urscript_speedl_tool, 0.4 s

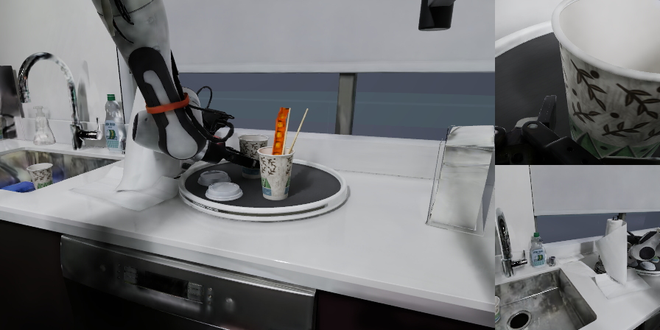R 17 247 913, 82 37 44, 47 1 -88, 84. Camera 310, 0 27 96, 100 0 0

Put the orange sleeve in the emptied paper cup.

speedl(in_tool([0.028, -0.002, -0.134, 0.09, -0.04, 0.01]), a=5)
rq_move(115)
